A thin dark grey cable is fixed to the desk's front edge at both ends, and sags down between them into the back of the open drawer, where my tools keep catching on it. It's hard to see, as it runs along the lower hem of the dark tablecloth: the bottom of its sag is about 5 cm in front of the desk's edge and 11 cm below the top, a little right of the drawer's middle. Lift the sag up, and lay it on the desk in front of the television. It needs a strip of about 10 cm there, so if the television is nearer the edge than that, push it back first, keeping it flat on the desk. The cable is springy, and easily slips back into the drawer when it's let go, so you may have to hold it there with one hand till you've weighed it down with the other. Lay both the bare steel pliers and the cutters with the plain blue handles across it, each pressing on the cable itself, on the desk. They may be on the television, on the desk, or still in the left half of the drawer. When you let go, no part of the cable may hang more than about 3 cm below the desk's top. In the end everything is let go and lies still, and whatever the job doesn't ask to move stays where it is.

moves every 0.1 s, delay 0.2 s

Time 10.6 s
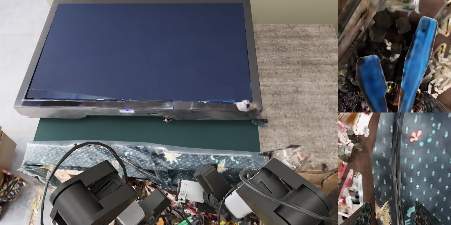C559 R510748325469586540516463591043 L461761308481596522589508545065

R501501498
hold
hold
hold
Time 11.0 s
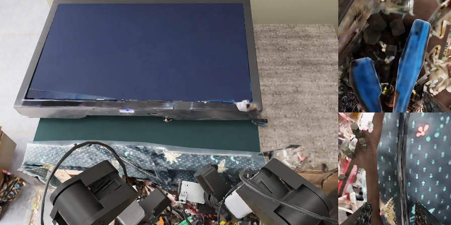C559 R511749325470587539515464592043 L462761309481596522589507545065

R500501501500500500485 L499500499500500501460
R500501503500500500485 L500500499500500501460
R500501503500500500463 L499500499500500501460
R499501503500500500471 L500500500500500500460
